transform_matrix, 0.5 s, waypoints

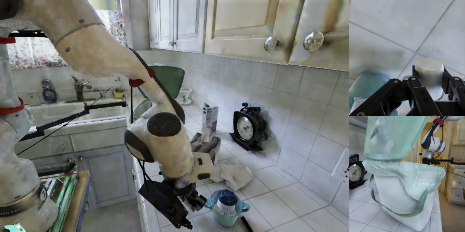R 496 -145 45, 26 14 -95, -49 87 0, 33. Camera 333 -498 520, 28 88 -40, 95 -30 0
matrix: -0.831 -0.490 0.263 0.496 -0.468 0.872 0.143 -0.145 -0.299 -0.004 -0.954 0.045; gripper: 0.033

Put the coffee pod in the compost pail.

matrix: -0.977 -0.170 0.130 0.492 -0.150 0.977 0.152 0.025 -0.153 0.129 -0.980 0.201; gripper: 0.000
